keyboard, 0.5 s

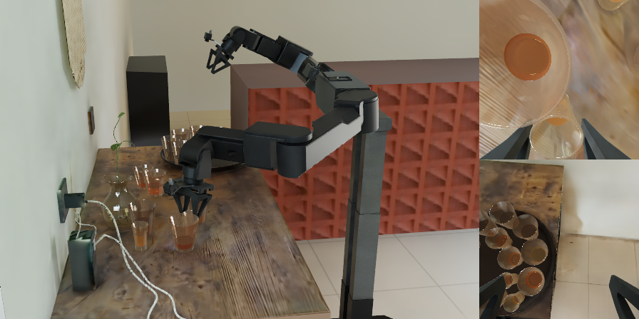R -111 428 2229, -62 77 -15, -23 0 97, 98. L -135 668 1395, -11 98 -13, -80 -1 60, 45. Camera 737, 0 34 94, 100 0 0

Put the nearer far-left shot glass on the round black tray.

L> d4 r84 w20 e11 x11
